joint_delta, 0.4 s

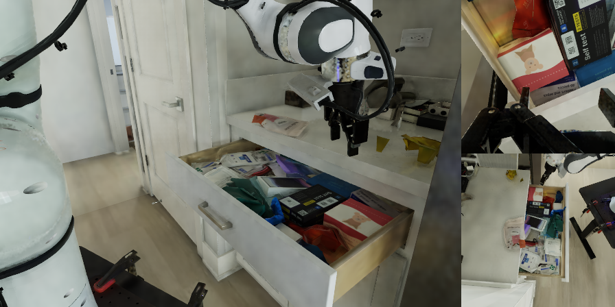R joints -21 6 -9 -123 6 143 16, 540 -301 79, 23 -7 -97, 77 62 14, 74. Camera -122 -368 316, 81 45 -38, 48 -88 -3

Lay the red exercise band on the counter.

R490499511421527572327506
